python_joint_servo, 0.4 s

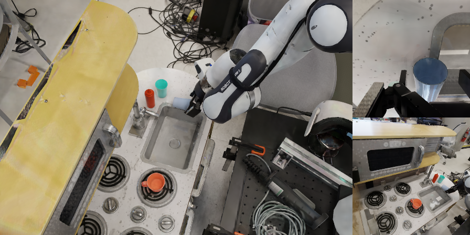R joints -49 60 17 -114 -4 190 -41, 551 -278 101, 38 2 -93, -5 100 0, 74. Camera 397 305 1090, 16 -46 -88, -94 -34 0
arm.servo_j([-0.853, 1.054, 0.304, -1.986, -0.066, 3.324, -0.714])
arm.gripper.move(0.074)

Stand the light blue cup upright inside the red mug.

arm.servo_j([-0.855, 1.100, 0.309, -1.942, -0.076, 3.344, -0.723])
